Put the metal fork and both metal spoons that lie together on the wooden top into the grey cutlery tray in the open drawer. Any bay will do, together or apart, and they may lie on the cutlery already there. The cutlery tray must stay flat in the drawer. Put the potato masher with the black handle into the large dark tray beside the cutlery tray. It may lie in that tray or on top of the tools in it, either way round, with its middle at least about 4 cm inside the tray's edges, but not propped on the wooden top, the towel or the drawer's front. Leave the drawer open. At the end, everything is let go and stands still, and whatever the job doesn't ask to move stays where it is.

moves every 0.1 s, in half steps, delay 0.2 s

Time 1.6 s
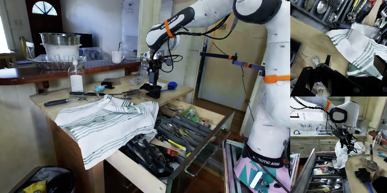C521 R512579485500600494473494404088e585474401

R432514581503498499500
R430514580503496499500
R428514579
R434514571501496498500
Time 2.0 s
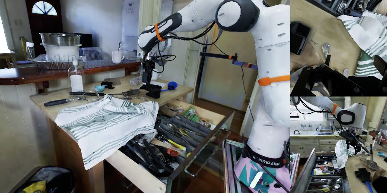C521 R505580495499600498473498404088e577480406

R435514567
R443514559
R448512551498496499500
R459508540
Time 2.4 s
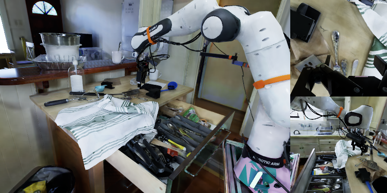C521 R496582505500600500473500404088e569488412

R464506531
R468504526
R472504523
R475504520
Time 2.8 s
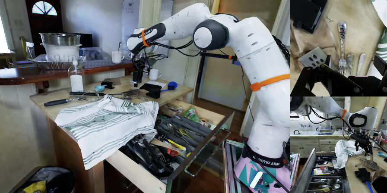C521 R492583510501600501474502403088e565495416

R478504517
R479504515
R480504514
R480504512496498500500
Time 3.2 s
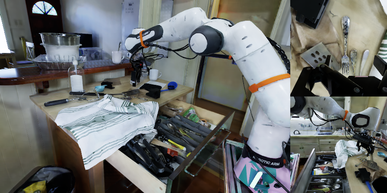C521 R489584513501600502474502403088e564499419

R484504507
R488502504
R491502501
R494500498
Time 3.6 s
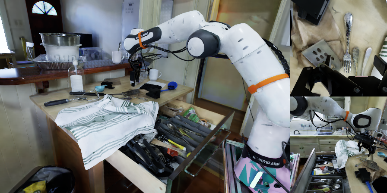C521 R488584514501600502475502403088e563501420

R494500498
R497500497
R496500499
hold
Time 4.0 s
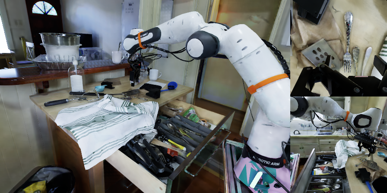C521 R487584514501600501475501403088e562502421

hold
hold
hold
hold
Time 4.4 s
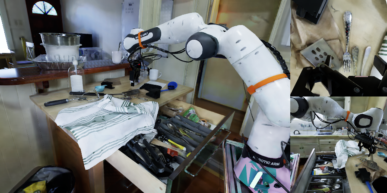C521 R487584514501600500475500403088e562503422

hold
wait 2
R503514499502500501460
R505530498502500501460
R510556497502498501460
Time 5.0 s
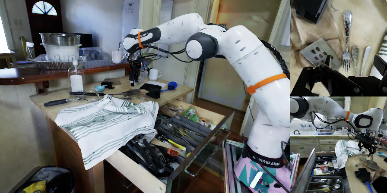C521 R487585514501600499475500403081e562504422

R510578497501496503460
R510584497501494503461
R510584497501496503470
R507568498503498503479
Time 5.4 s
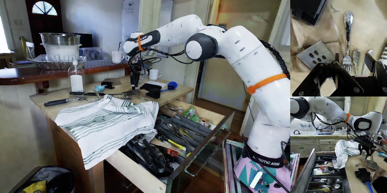C521 R488594514501600498477499403044e562505422

R504556500503498503489
R503542499
R501532498
R500526500
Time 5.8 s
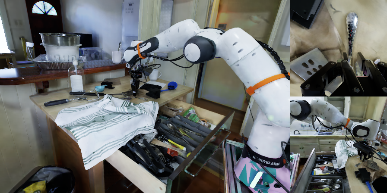C521 R489603514501600498478499402028e561507423

R502522501
R502520501
R501518503
R501516503
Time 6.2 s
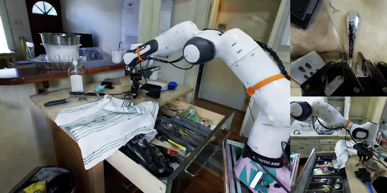C521 R489606514501600498479499402028e560508423

R499514502
R499512502
R500512500
R500510500503500503472
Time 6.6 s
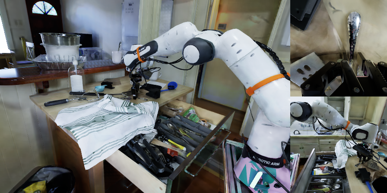C521 R489607514501600498479499402028e560508423

R500510500503500503472
R500510500503500503474
R501510496501500503484
R501510496501500503488
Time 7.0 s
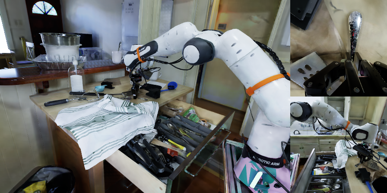C521 R489607514501600499479499402012e560508423

R501510496501500503488
R501510496502502501488
R501510496
R501510496
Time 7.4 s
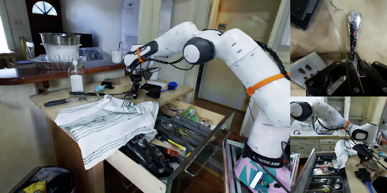C521 R489607514500600500479500402012e560508423

R501510496
R501510496
R501496496
R501484496
R501460496
R501436496
R502408494
R505386493
R507404492
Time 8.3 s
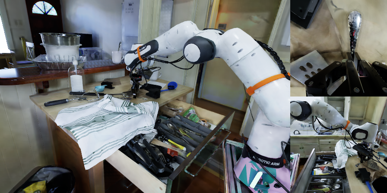C521 R488602515498600500479500402012e561505422

R510432495
R514460497498502493490
R515480500499502491490
R514486501501502492490
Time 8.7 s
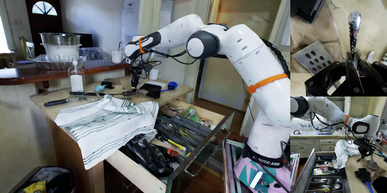C521 R487593513497600499479499402012e563502421

R514484503501502492490
R512484507502502494490
R509486505
R505490504
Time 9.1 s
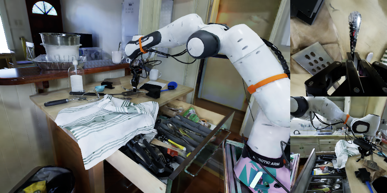C521 R489592513499600499479499402012e563502421

R502496501
R501498498
hold
hold
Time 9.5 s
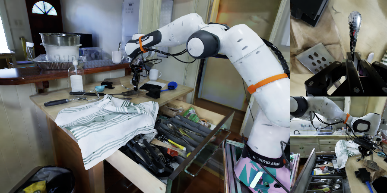C521 R489591514500600500478500402012e563502421

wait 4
R520502493500502500490
R539502489500504500490
R566502481500510500490
R583500474500512500490
R579498473501512503490
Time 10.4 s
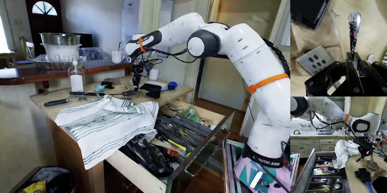C521 R494592513501600499475500403012e565499420

R584496466501514503490
R587496463502518505490
R585498464503518503490
R588500461503520503490
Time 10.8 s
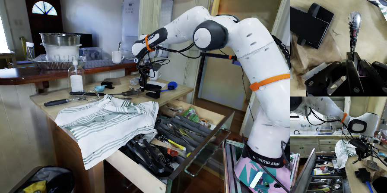C521 R506592511502600499468499405012e570491416

R591498460503522503490
R584498462502520505490
R585498463502522505490
R589496464504522506490
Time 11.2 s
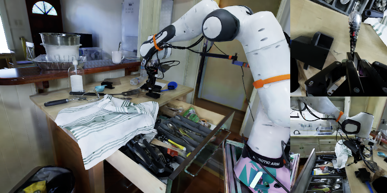C521 R518592508502600498459499409012e575484412

R581496467505522504490
R584496466505522504490
R585494464505522504490
R579494469505522504490
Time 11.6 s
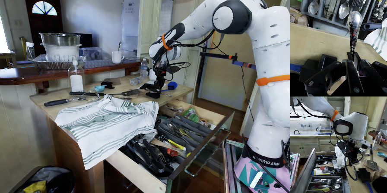C521 R531592504502600498449499414012e582478408

R581494467505522504490
R583492468504522506490
R576492472504520506490
R578496470504518506490
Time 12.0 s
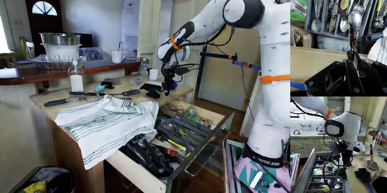C521 R546593499503600497438500421012e590473404

R580502471507518505490
R575504473507516505490
R573514473507514505490
R572522475506512507490
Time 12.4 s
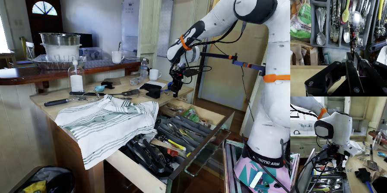C521 R559595495503600497431500427012e597470401

R566524479506512507490
R563538482507508505490
R558548484507504505490
R548550487507500505490
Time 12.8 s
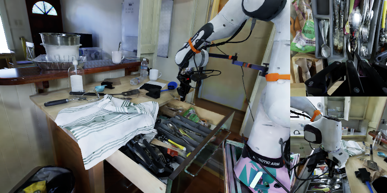C521 R568599492502600497428499431012e601468400

R538562491505498504490
R527574496505498504490
R518576503505498504490
R515588506506498502490
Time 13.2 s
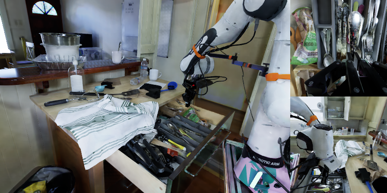C521 R575608487502600497427499432012e600469401

R512594509506498502490
R509590510506498502490
R510594513506498502490
R509594514506498502490
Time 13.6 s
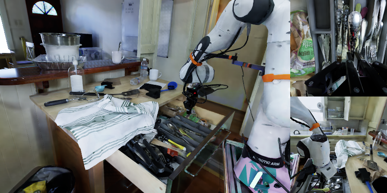C521 R577622485501600497427499432012e593473407

R509582516506498502490
R508574518506498502490
R504562523506498502490
R499554525506498502490
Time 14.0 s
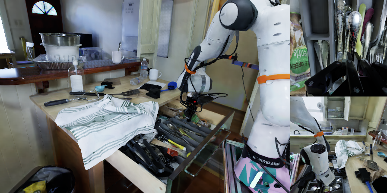C521 R579633483501600497427499432012e588478413

R498542527506498502490
R496536526506500502490
R496532526507500503490
R496528526507500505490
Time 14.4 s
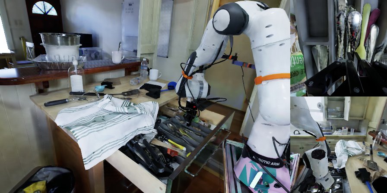C521 R579639483502600497427499431012e585481417

R497528525505500504490
R499522525505500504490
R499522525506500502490
R499522525506498502490
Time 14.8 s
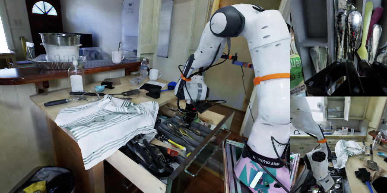C521 R579642483501600497427499432012e584483419

R497520525506498502490
R498516523506500502514
R498512523506500502508
R498508523507500505508
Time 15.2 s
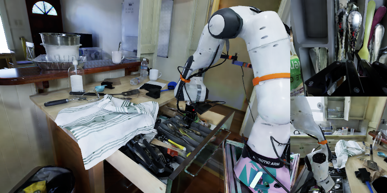C521 R579644483502600497427499431015e583485421

R498506523507500505500
R498506521505500504500
R500506517
R499506513
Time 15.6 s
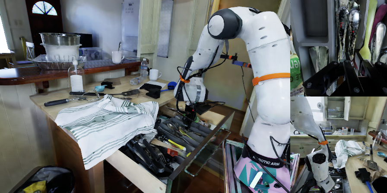C521 R579644485501600499427499431020e583485421

R500504506
hold
hold
hold
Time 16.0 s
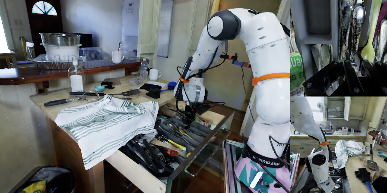C521 R579645486500600499427500431020e584486423

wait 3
R500478500
R500458500502498501500
R498422499
R496388494502494501500
R486364482499494502500
